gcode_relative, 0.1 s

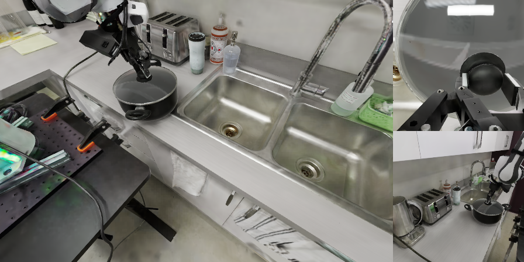R 431 -60 332, 18 0 -98, 3 100 0, 45. Camera 98 -519 661, 51 34 -79, 55 -84 -1

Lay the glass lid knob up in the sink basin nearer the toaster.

G91 G1 X-0.2 Y0.1 Z9.0 A0.0 B0.0 C0.0 S4.0
